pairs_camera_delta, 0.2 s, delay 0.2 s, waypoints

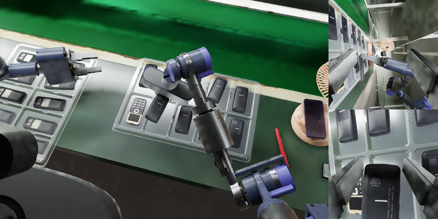R 1 -50 1196, -7 15 99, 90 43 0, 49. L -222 -152 1163, 99 -11 5, -1 -49 -87, 65. Camera 1040, 0 -56 -83

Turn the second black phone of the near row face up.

R: position x=+0 y=-28 z=-41 rotation rx=+15.5 ry=-36.9 rz=+20.5 grip=-11 | L: position x=+60 y=+33 z=-22 rotation rx=-2.7 ry=+1.9 rz=+4.0 grip=-1
